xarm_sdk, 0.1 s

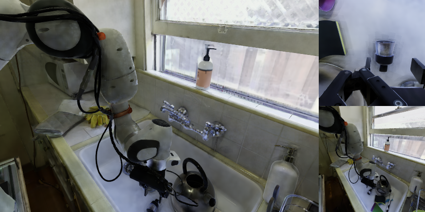R 468 -168 -96, -14 -5 -99, -39 92 1, 64. Camera 174 -527 575, 59 67 -46, 76 -65 2
arm.set_servo_cartesian([467.6, -167.5, -95.7, 179.6, -8.8, -157.0])
arm.set_gripper_position(619)

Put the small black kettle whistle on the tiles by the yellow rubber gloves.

arm.set_servo_cartesian([466.3, -171.7, -139.4, 179.9, -8.0, -158.0])
arm.set_gripper_position(620)
